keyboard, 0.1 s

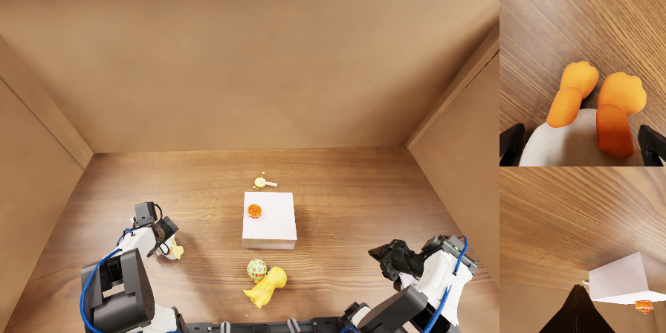R 384 735 241, -34 81 48, -81 0 -59, 0. L -331 839 338, -19 92 36, 68 -14 72, 87. Camera 873, 0 78 63, 100 0 0

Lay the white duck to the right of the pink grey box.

L> x10
